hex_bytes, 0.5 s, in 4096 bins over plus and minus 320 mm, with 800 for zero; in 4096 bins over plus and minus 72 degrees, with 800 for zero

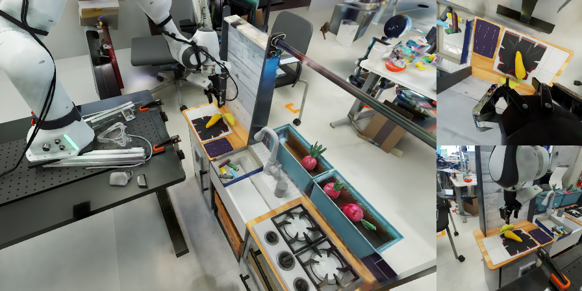R -16 691 908, 9 99 -8, -70 12 71, 61. Camera 811, 0 74 68, 100 0 0

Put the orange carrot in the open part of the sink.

8028007FD8048017FD4B2
